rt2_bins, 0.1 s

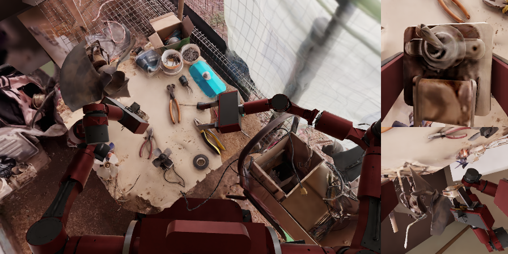R 482 0 196, -5 91 -40, -98 4 20, 91. L 459 245 207, 35 -22 -91, -57 -82 -2, 65. Camera 43 43 1106, 40 0 -92, 4 -100 2

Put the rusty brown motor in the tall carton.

0 128 128 128 128 128 128 1 129 109 124 118 146 154 189
